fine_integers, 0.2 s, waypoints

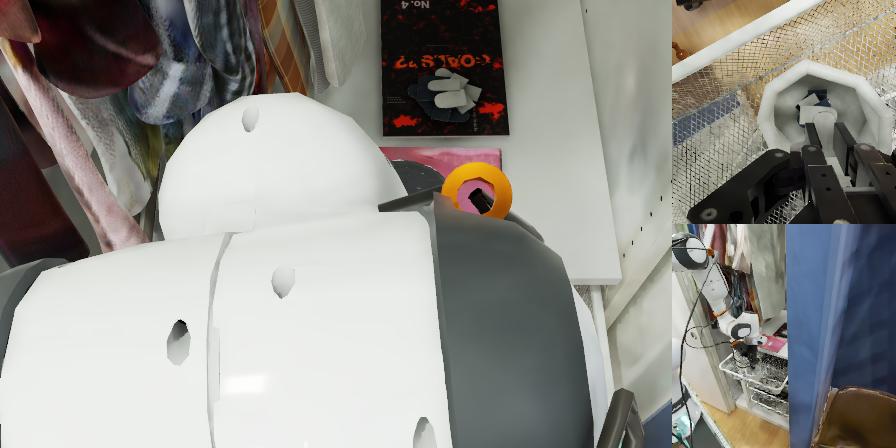R 411 104 -63, -15 -5 -99, 15 99 -7, 17. Camera 149 61 869, 41 15 -90, 31 -95 -2
41102,10381,-6275,-2350,-29856,931,1728

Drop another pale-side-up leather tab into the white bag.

41090,10393,-5058,-2195,-29882,931,3028
